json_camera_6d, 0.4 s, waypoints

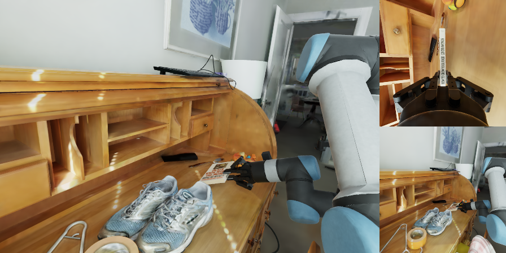R 154 190 772, -76 23 60, 34 94 7, 15. Camera 430, 7 -96 -26
{"arm": {"position": [0.154, 0.190, 0.772], "rotation": [0.550, -0.261, 0.793, 0.338, 0.938, 0.074], "gripper": 0.015}}

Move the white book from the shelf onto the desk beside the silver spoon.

{"arm": {"position": [0.154, 0.200, 0.774], "rotation": [0.550, -0.259, 0.794, 0.338, 0.938, 0.072], "gripper": 0.052}}
